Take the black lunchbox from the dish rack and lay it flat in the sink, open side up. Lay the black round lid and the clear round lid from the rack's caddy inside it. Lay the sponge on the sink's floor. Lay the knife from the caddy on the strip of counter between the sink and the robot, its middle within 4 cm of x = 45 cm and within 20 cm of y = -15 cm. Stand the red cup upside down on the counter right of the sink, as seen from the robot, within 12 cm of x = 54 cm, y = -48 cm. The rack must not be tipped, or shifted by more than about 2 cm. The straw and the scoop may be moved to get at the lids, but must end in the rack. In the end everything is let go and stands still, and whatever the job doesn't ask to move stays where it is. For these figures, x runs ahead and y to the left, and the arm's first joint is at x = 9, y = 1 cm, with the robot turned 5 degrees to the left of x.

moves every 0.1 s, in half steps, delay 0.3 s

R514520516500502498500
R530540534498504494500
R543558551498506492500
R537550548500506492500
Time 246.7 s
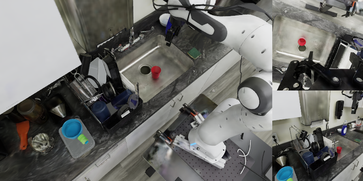C563 R545696423494599487448486416088e603631326

R541554552500504492500
R543554557500504492500
R551560563500504490500
R543546551502502492500
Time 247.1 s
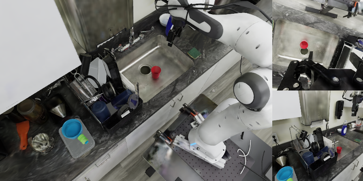C563 R549703428496599484444485418088e601631329

R543548555502502490500
R545550557502504490500
R551556565500504490500
R543544555500502490500
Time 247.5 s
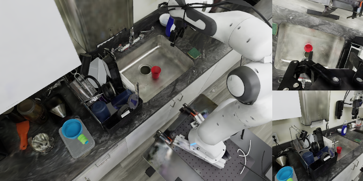C563 R554710433498599483441485420088e598631333

R545546559500502490500
R545546563502504490500
R549552571502504488500
R541538558500502490500
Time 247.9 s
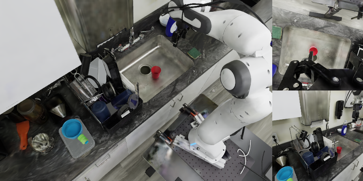C563 R560719440501598482438487423088e594632339

R543542561500502490500
R545544565500504490500
R549552573500504490500
R539540560500502492500
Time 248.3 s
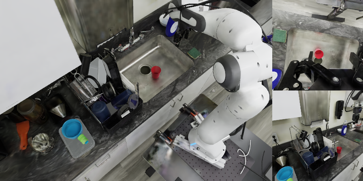C563 R565726446504598481435488425088e591633344

R539544562500502492500
R537546564500504492500
R543554571498506492500
R533542560498504496500
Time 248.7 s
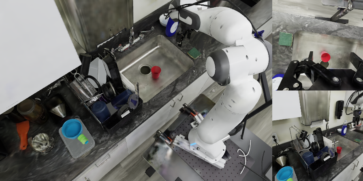C563 R572734453509598480433491427088e586636352

R535546562498504496500
R535550566500504496500
R539556572500506496500
R529544560
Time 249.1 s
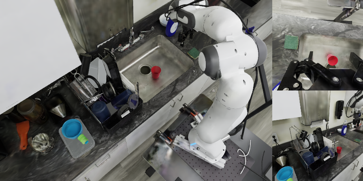C563 R577741458512597479430493429088e583639358

R531548560500504496500
R533552564500504496500
R537560568498506496500
R531548558
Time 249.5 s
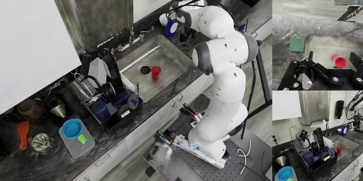C563 R584750466515596477428495431088e579645367

R533554560500504498500
R533558562500504498500
R537564566500504498500
R529550556
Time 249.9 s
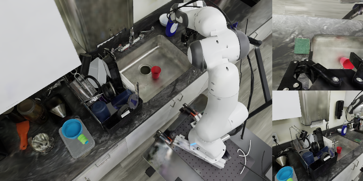C563 R589758472518595476425497433088e577651375

R529558556500502498500
R529562556
R531572560500502500500
R523558550
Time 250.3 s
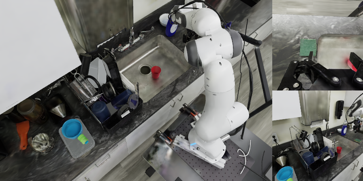C563 R594765477520595474424498435088e577658382

R523560548
R521556546502500502500
R519552544
R518548542
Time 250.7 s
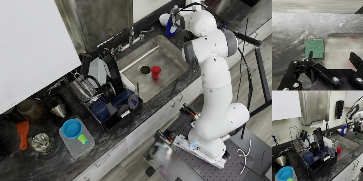C563 R600775482522594473423500437088e577666389

R510536536
R508530534
R504524530
R504522528502500504500
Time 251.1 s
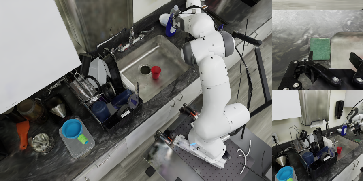C563 R603782485523593473422500437088e577672393

R504522528
R504522526
R502522526
R502522524502502506500
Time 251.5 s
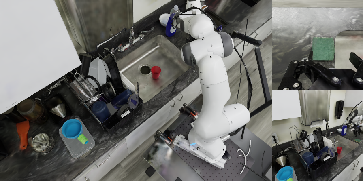C563 R605786487523593473423501437088e578676395

R500516522502502506500
R500510520502500506500
R498506518
R494504516502500506500
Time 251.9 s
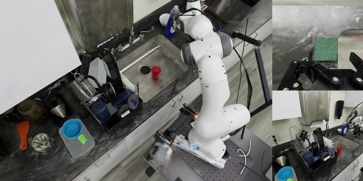C563 R606788488524593472422501437088e579678396

R494502514502500506500
R494504514502500506500
R496502512
R500502508
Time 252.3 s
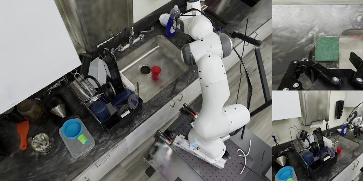C563 R607789489524593473422501437088e579680397

R500502504
hold
hold
R498498498
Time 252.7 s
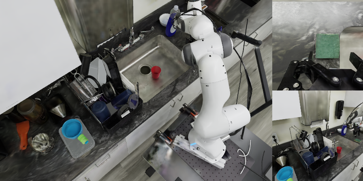C563 R606789491521594474422500437088e580680398

R498498496
R500498496
R500498496
R500498496
